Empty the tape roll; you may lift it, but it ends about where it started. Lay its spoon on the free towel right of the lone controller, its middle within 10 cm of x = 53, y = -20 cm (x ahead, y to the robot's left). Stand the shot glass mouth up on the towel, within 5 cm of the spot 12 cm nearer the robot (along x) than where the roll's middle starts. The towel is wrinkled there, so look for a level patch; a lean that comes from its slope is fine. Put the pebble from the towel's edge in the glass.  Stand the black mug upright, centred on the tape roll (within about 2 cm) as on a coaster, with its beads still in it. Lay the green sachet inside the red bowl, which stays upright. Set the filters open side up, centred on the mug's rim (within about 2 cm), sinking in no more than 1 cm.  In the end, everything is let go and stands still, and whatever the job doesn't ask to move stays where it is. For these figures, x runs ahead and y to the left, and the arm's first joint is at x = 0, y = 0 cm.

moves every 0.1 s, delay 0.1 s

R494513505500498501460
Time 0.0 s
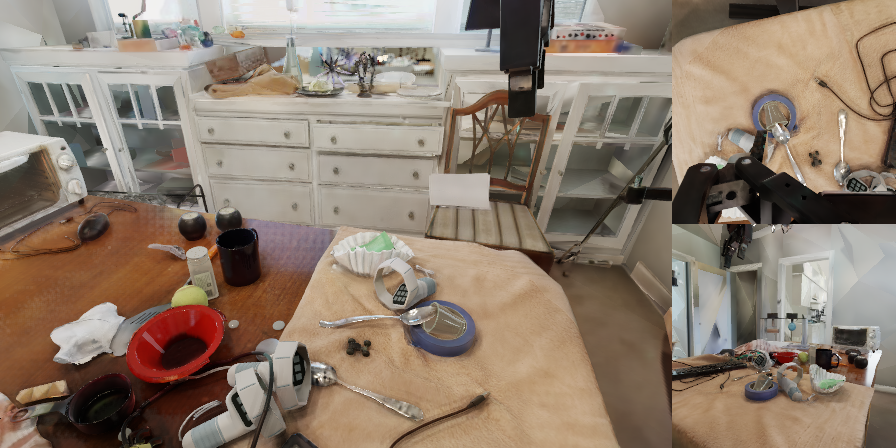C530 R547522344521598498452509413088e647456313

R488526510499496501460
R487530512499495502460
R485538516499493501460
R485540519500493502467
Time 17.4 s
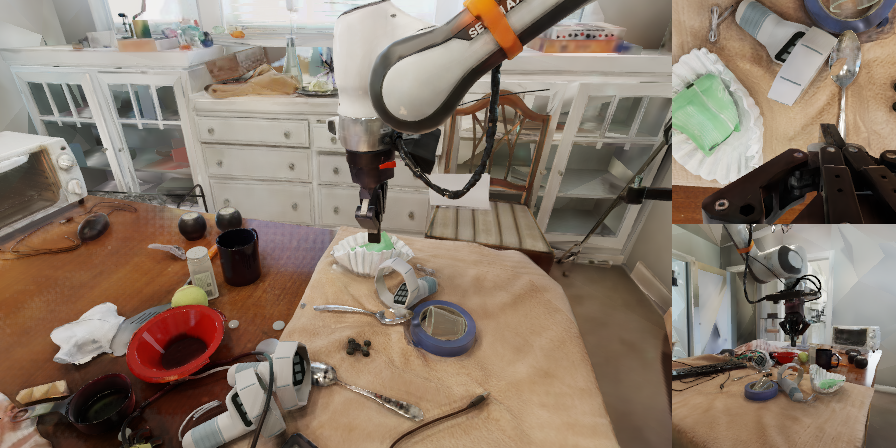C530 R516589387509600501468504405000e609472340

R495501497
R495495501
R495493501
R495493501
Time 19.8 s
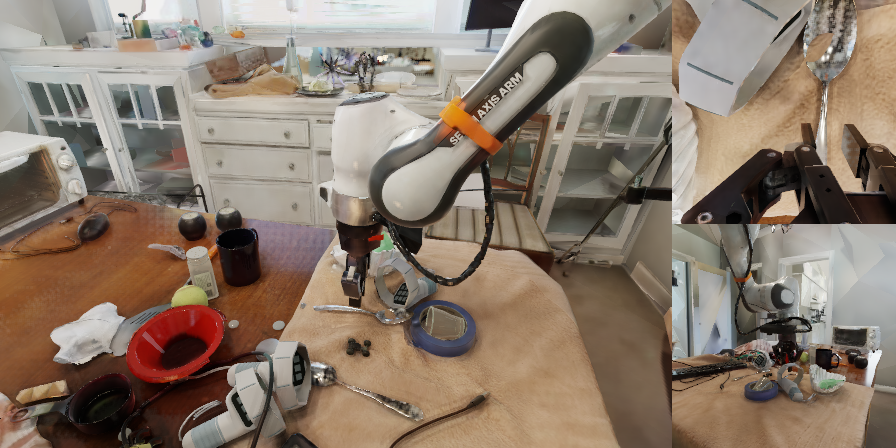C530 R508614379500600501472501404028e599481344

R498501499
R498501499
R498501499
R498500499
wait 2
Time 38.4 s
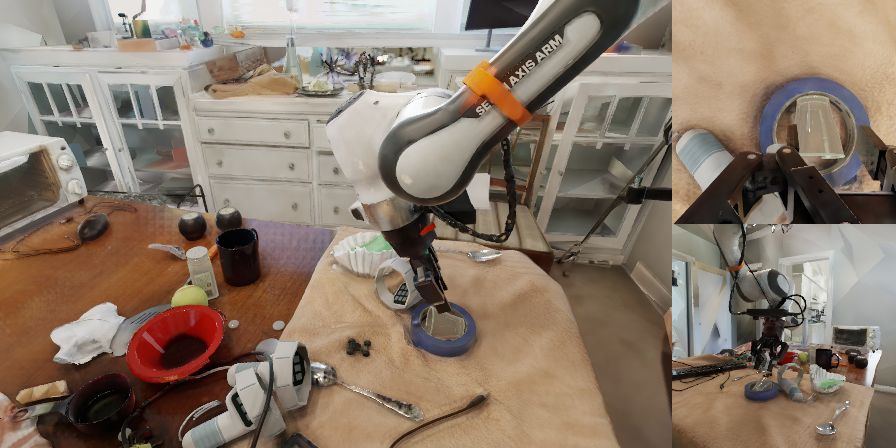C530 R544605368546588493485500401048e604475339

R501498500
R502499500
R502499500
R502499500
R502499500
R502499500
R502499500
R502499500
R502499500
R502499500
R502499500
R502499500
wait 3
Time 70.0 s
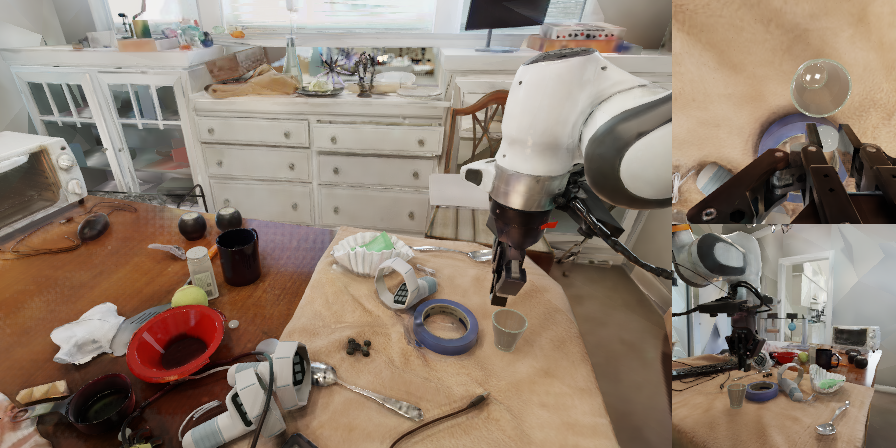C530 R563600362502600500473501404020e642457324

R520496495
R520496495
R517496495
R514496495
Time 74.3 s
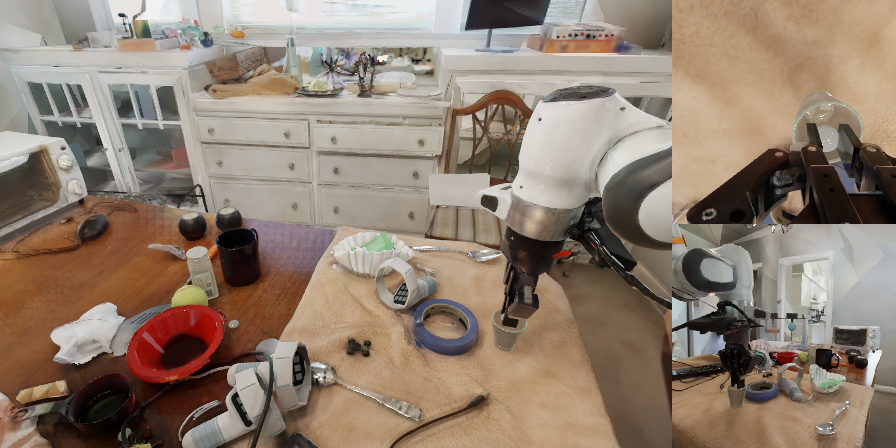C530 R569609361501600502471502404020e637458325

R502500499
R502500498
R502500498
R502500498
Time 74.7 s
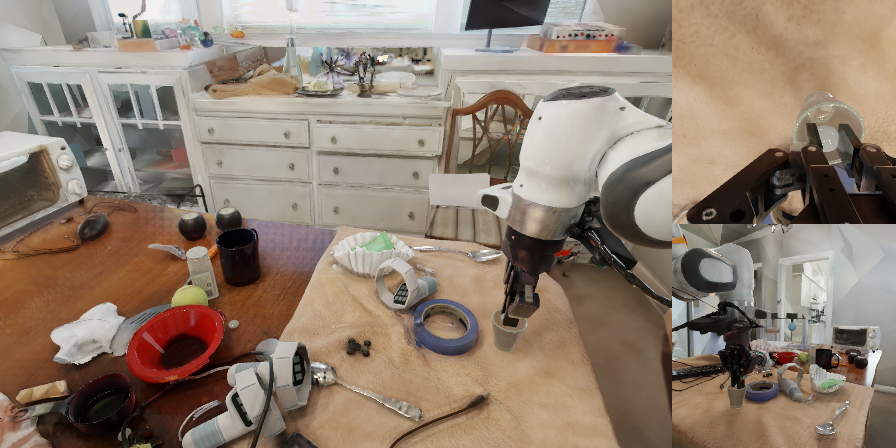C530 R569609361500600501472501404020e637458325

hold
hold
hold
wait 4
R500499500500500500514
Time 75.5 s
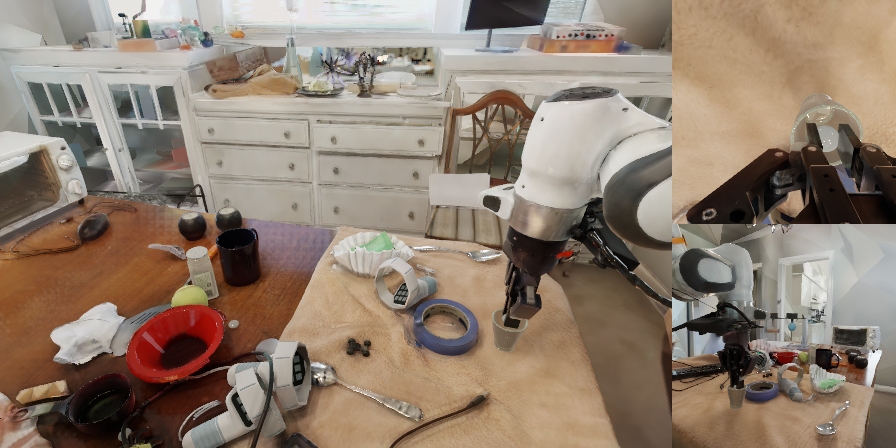C530 R569609360500600501472501404020e637458325

R500500500500500500505
R500500500500500500505
hold
R502502500
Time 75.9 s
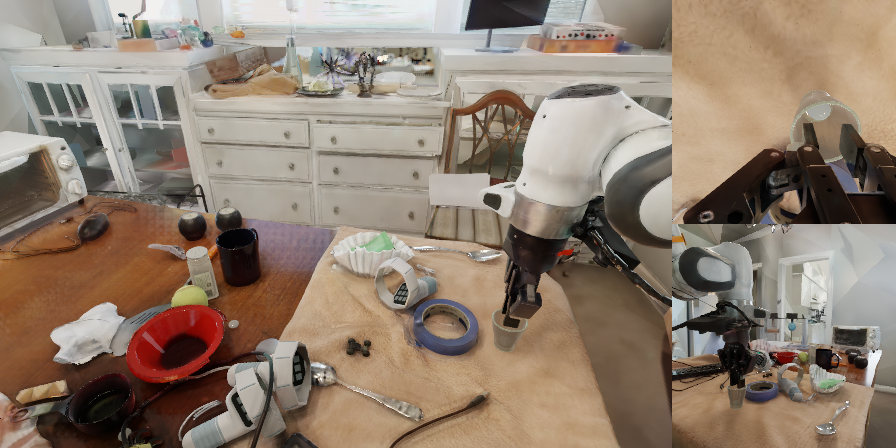C530 R569609360499600501472500404025e638458325

hold
hold
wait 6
R495486507500498500509
R490470513500497501509
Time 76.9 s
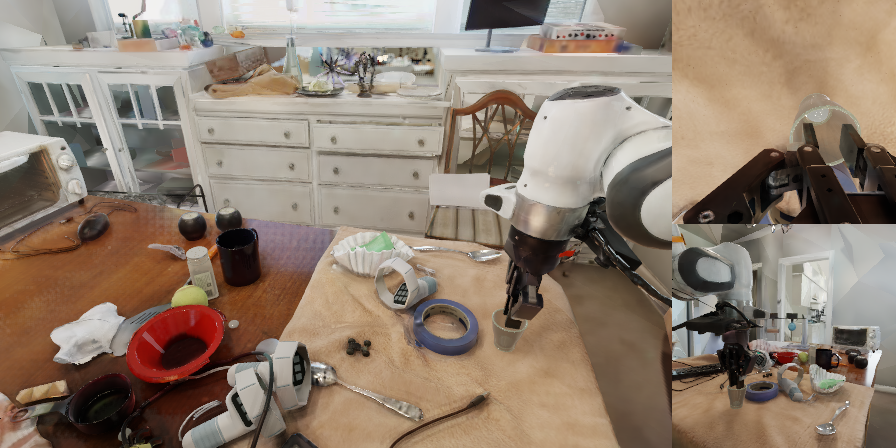C530 R569609360499600501472500404026e638457325

R481469524500494502506
R476471532500493503500
R473478537500492503500
R480487527499494502500
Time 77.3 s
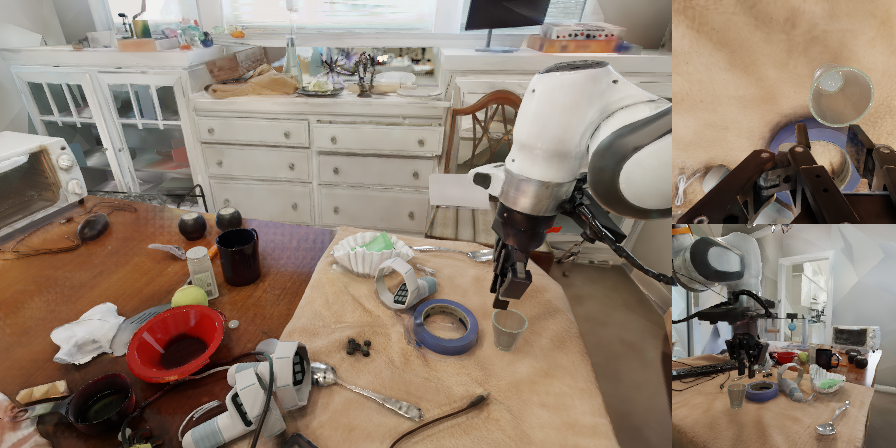C530 R564602367496600501477500403034e640457325

R478492528500493501500
R475495530500492501500
R470495535500491502500
R476497528500494501500
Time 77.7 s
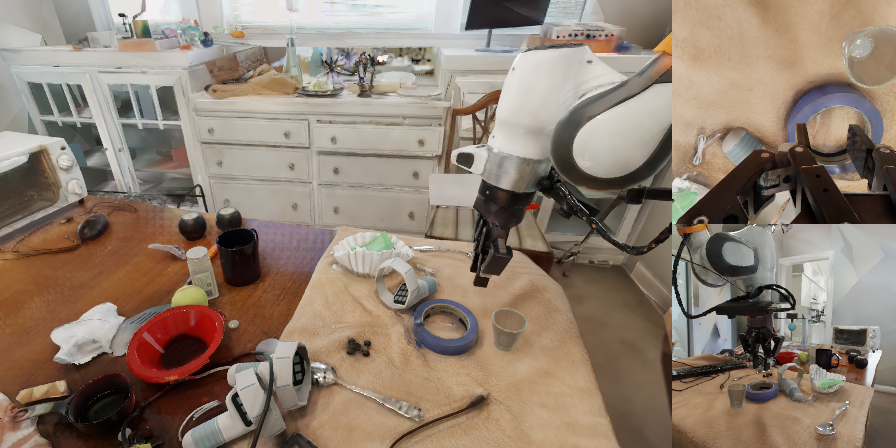C530 R559599374493600501483499401034e638458326

R475497530500494501500
R473497532500493501500
R469495536499491502500
R476496529499493501500
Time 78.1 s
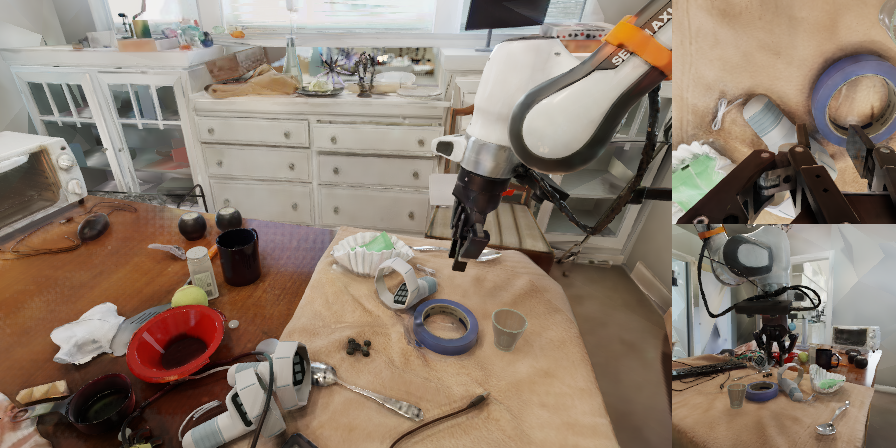C530 R550597383489599500491499400034e631459328

R475496531500493501500
R473496532500493501500
R469494536499492502500
R475496528499494501500
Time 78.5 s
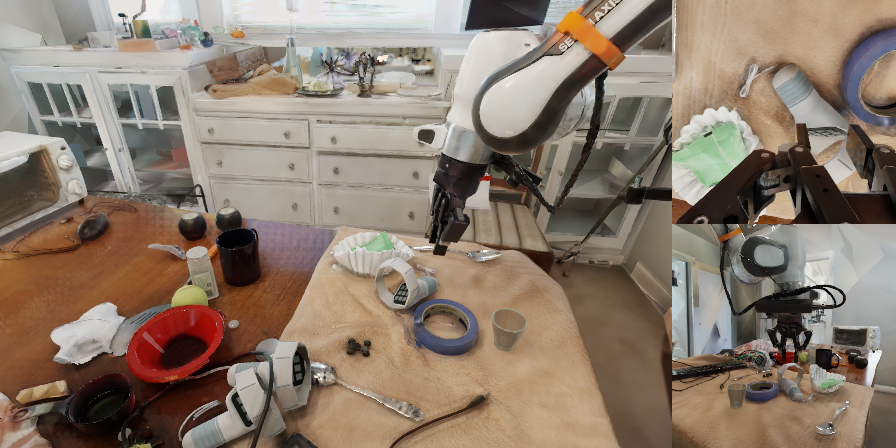C530 R544595393486599500499500400034e625462330

R473497529499493501500
R470497530499492502500
R465496533499491503500
R472497526499493502500
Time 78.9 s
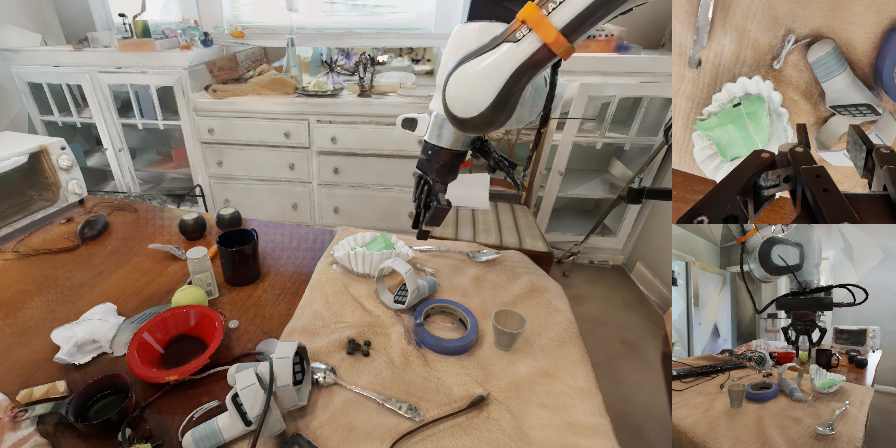C530 R537593402483599499506500400034e619465333

R471498528499493502500
R470498527499493502500
R469497528498492503500
R471498526498493502500
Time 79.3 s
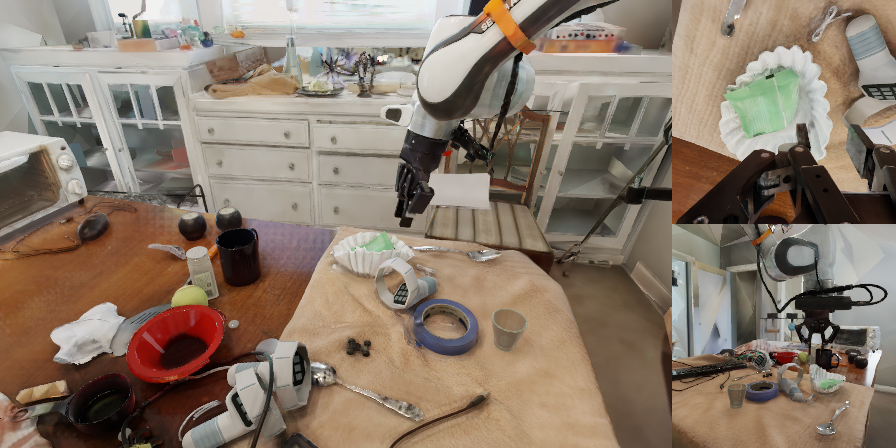C530 R531591410481598499513501401034e614468337

R475504522498494502500
R478509516498496501500
R481512511498496501500
R484512508498497501500
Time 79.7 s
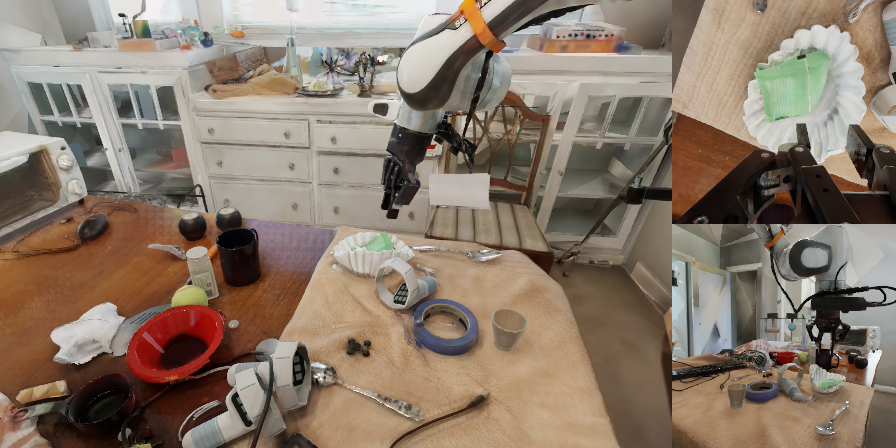C530 R525591417479598497518501402034e609472341

R486510507498498501500
R488508506
R488506505498498501500
R488506505
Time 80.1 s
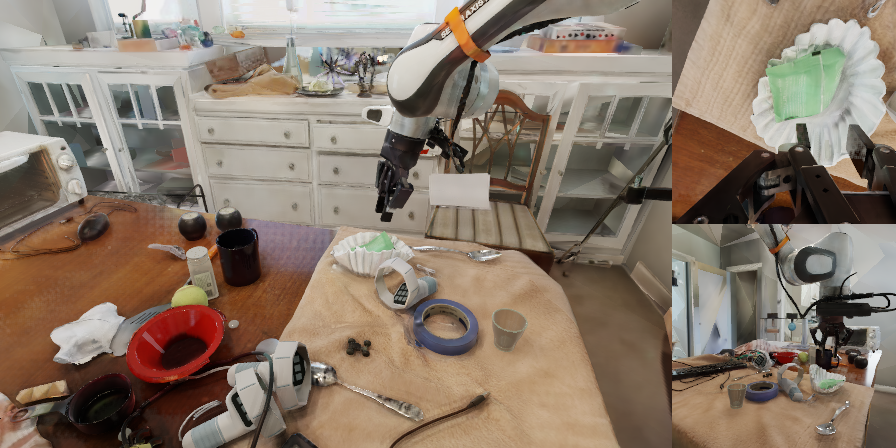C530 R523594420479598497520501402034e606475343

R489505503
R491504502
R493503500
R493501499
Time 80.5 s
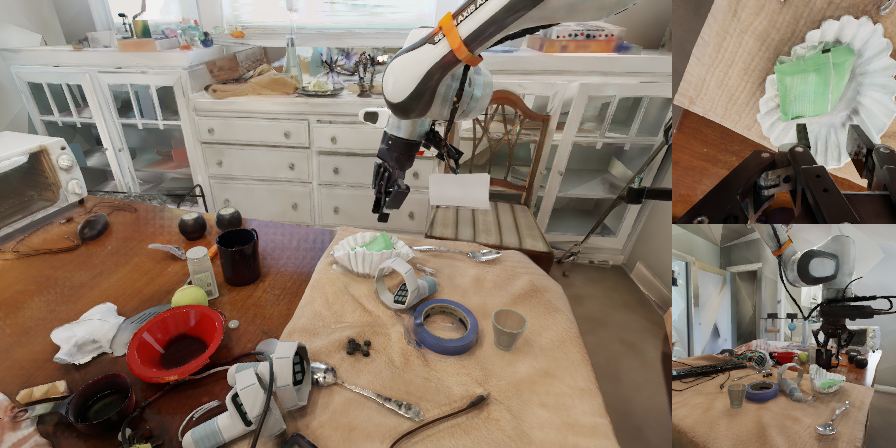C530 R522595421479598497521501402034e605477344

R494500498
R494500497
R495500498
R497501499
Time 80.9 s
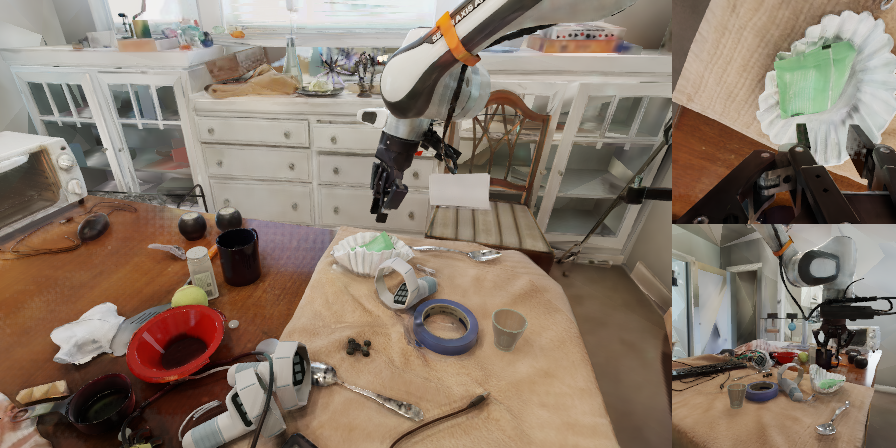C530 R521595421478598496521500402034e605477345

hold
hold
hold
hold
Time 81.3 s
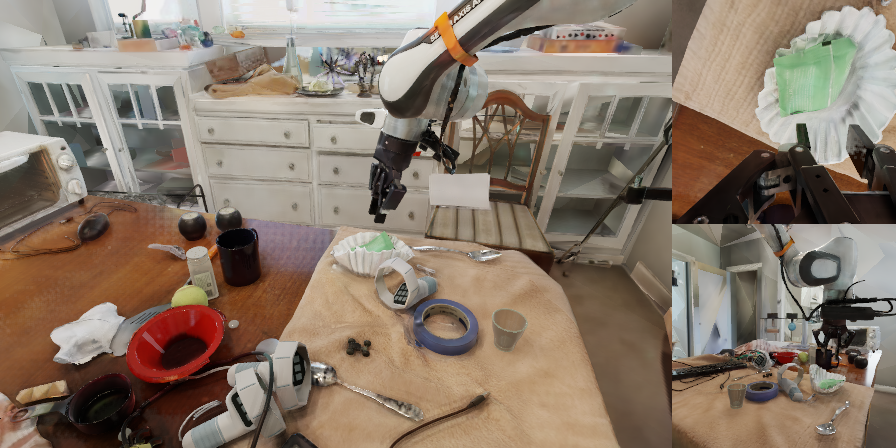C530 R520596421478597495521500402034e604478345

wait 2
R503514499
R505528499501502500500
R505528500
R506532501
R505531501502502501500
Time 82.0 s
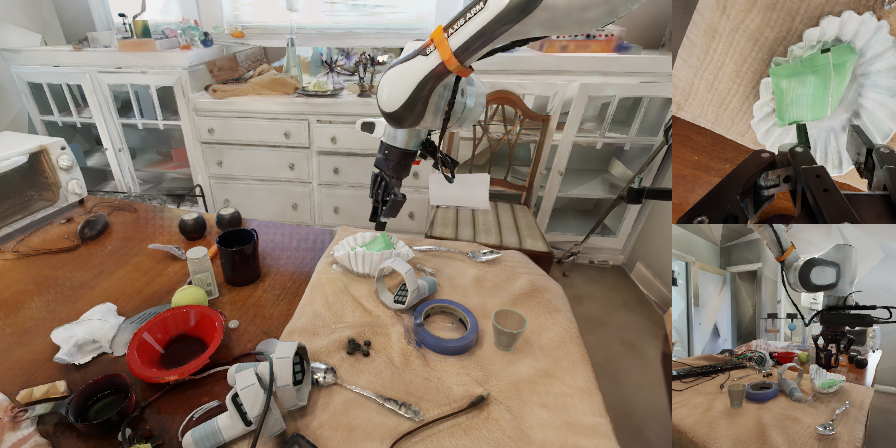C530 R521601420479597494520498402034e603480346

R504523501
R504521501
R503519502
R503517501
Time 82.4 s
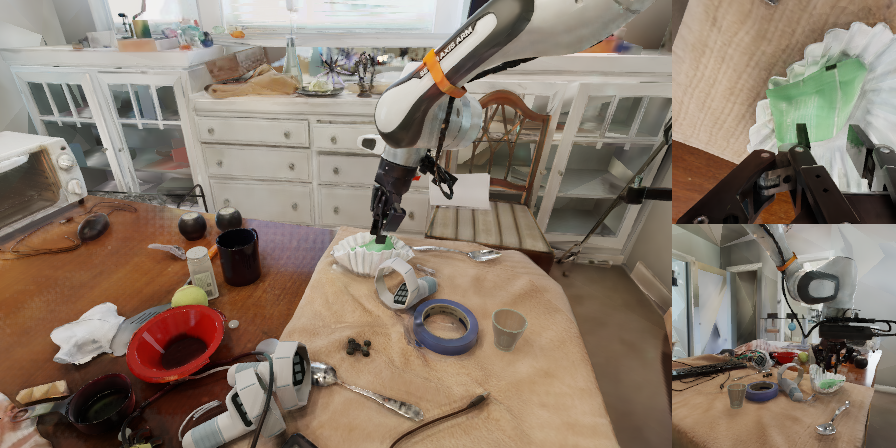C530 R521609420478597494519498402034e600483348

R503514501
R502512502
R502510502
R502510502
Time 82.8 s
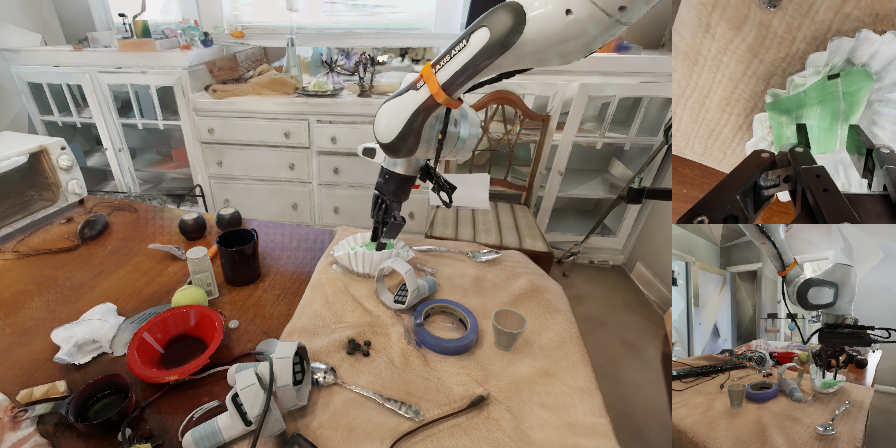C530 R522613420478597494519498402034e599484349

R502511502
R502511502
R502510502
R502508502
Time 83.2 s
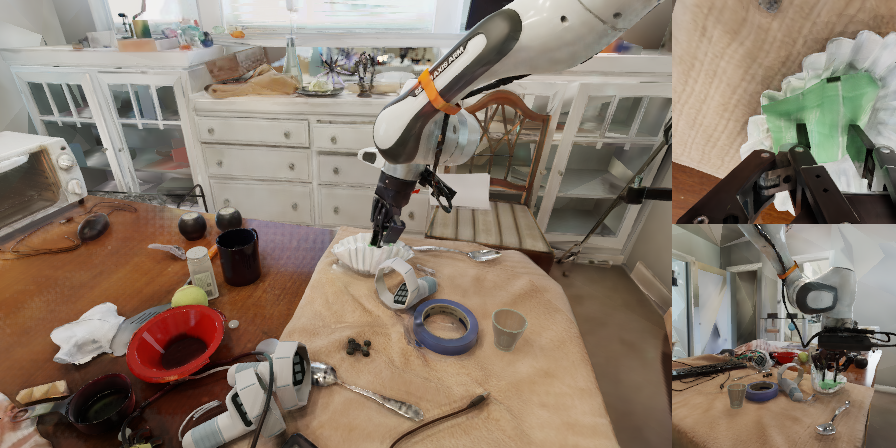C530 R521615420478597494519498402034e599485350

R502506502
R502506502
R502506502
R503505502
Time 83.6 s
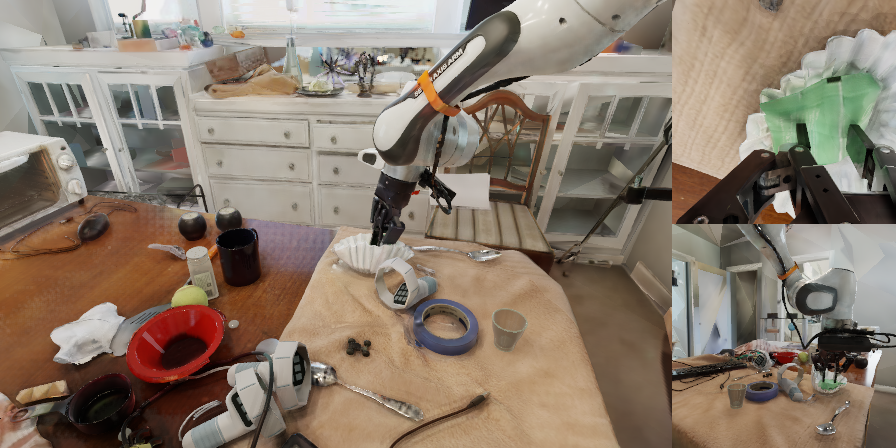C530 R521616420477597494519499402034e598486350

R503505501
R504504501501500499465
R504504501501500499465
R504504501501500499469
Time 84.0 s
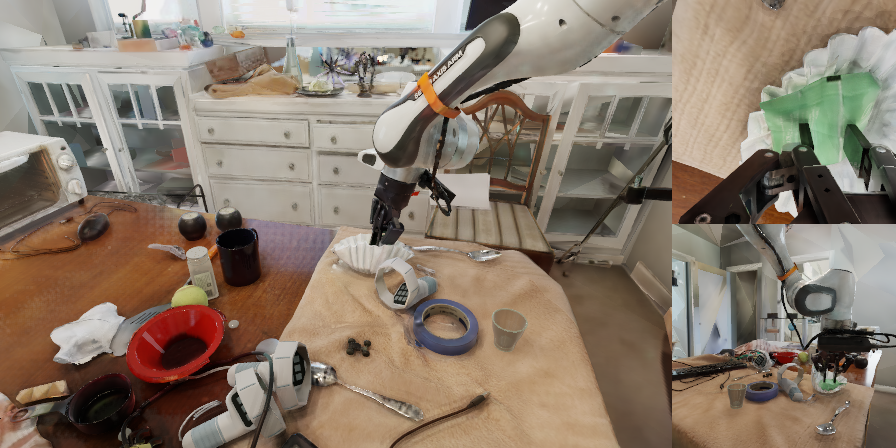C530 R521616420477597495519500402025e598486350

R505504500500500499479
R505504500500500499483
R505503499500500499483
R505503499500500499483
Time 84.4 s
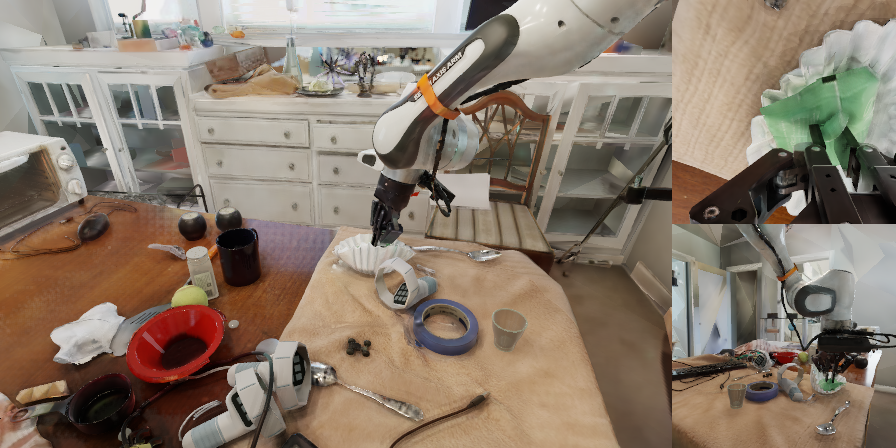C530 R521616421477597496519500402016e598486350

R505503499
R505503499
R505503499
R505502499
R505502499
R505502499
R505502499
R505502499
R505502499
R505502499
R505502499
R505502499
R505482499
R505462499
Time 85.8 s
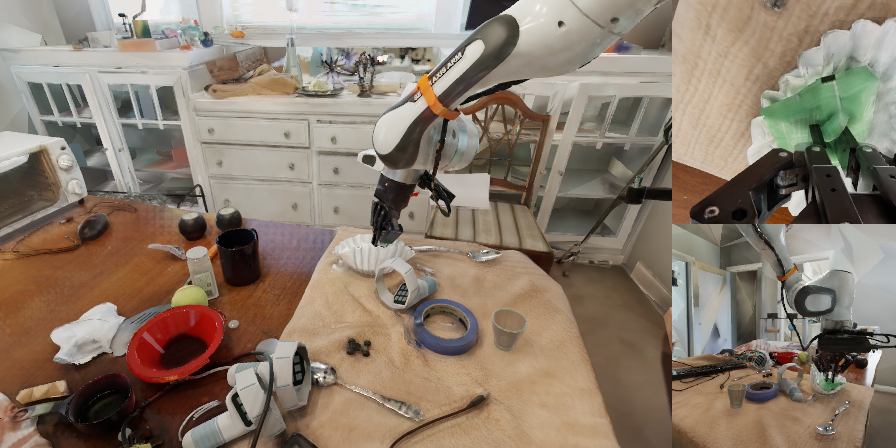C530 R521616421477597496519500402016e598486350

R503438498
R502417495
R502428491
R490431480498503499490
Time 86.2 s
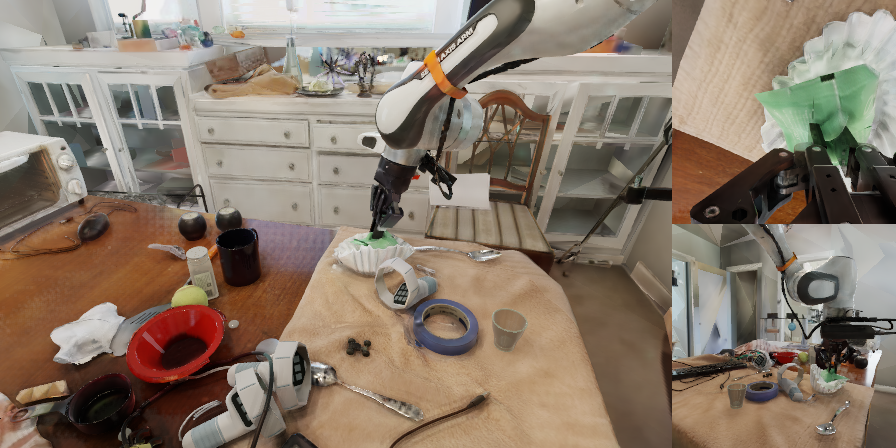C530 R520605422476597497520502402015e601482348

R480438471498505499490
R472454464499507499490
R467465462499507499490
R466475464499507499490
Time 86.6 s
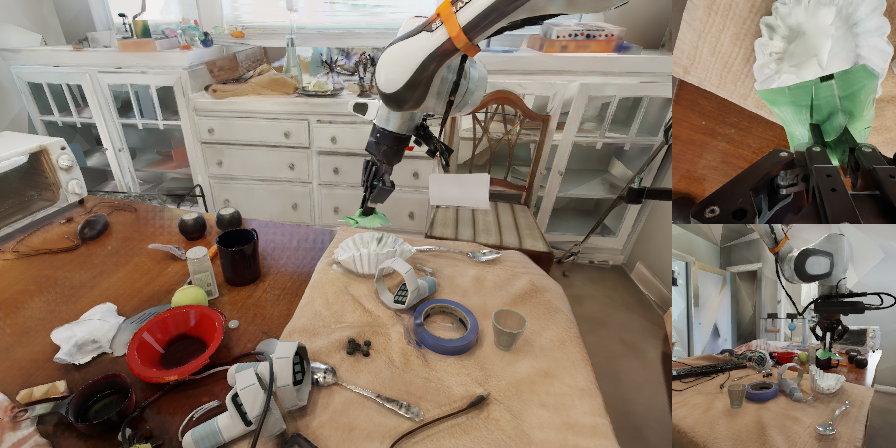C530 R513590416474596497516501401015e605476343

R476482475499506499490
R475485478500506499490
R472487479501507500490
R465488477501507500490
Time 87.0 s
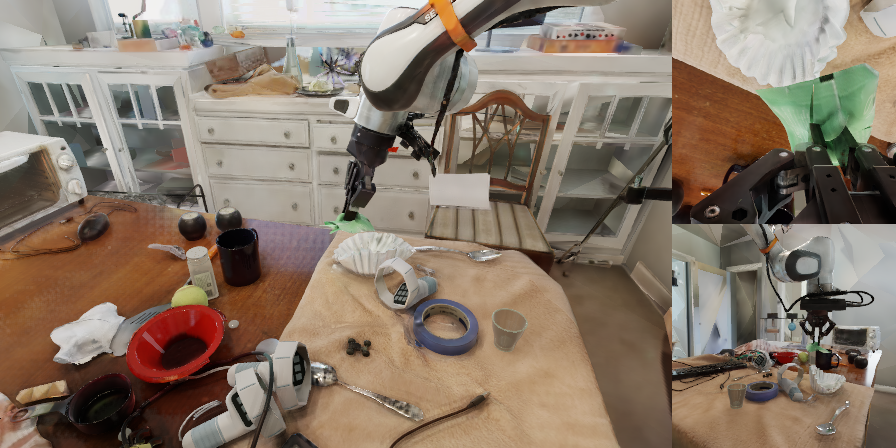C530 R504587406473596496512500401015e604475339

R468490480501506500490
R465491480501506500490
R463492480502507500490
R459492477502507500490
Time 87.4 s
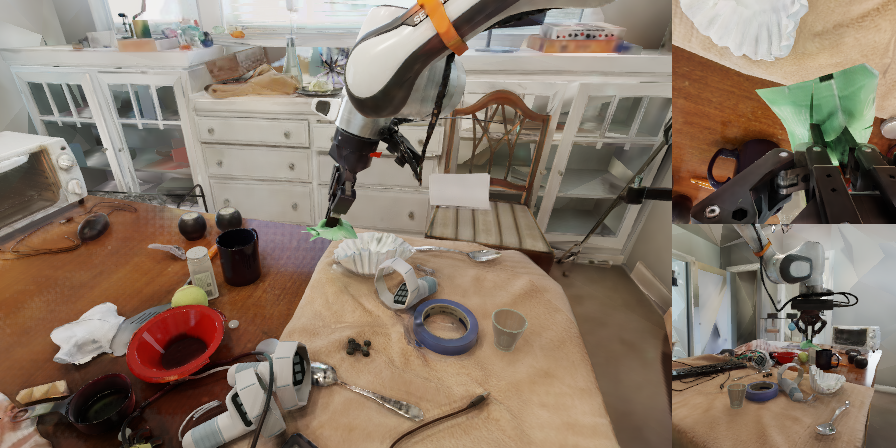C530 R495586399472596497507499400015e601476336

R465492481502506500490
R463492479502506501490
R462492479501506501490
R459491477501507501490
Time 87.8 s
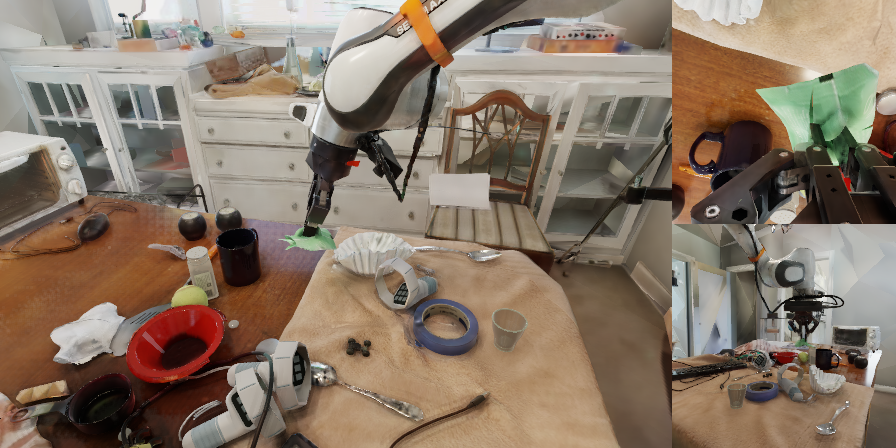C530 R486586391470596499503500400015e597479333

R465491481501506500490
R463492480502506500490
R461492479502506501490
R457492477502506501490
